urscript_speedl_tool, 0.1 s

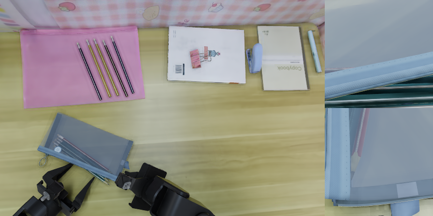R -52 609 -70, -64 70 32, 44 0 90, 0. L -178 610 -67, 52 53 67, 79 0 -61, 64. Camera 624, 6 98 18, 100 -6 0

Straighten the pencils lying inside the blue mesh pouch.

speedl(in_tool([0.000, 0.000, 0.000, 0.00, 0.00, 0.00]), a=5) # right
rq_move(255) # right
speedl(in_tool([0.001, -0.015, -0.001, 0.05, 0.00, -0.04]), a=5) # left
rq_move(86) # left
